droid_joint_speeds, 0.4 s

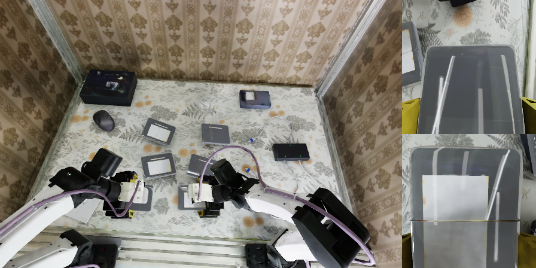R joints 39 82 29 -5 -24 -50, 182 -59 41, 10 62 -77, 98 6 18, 84. L joints -33 60 41 -53 16 61, 161 156 116, 12 -40 -91, -99 2 -14, 83. Camera -83 -50 884, 53 -1 -85, 0 -100 1

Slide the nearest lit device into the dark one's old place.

[-0.03, -0.01, 0.00, -0.03, -0.02, -0.04, 0.55, -0.19, 0.19, -0.21, 0.44, -0.08, -0.18, 0.54]
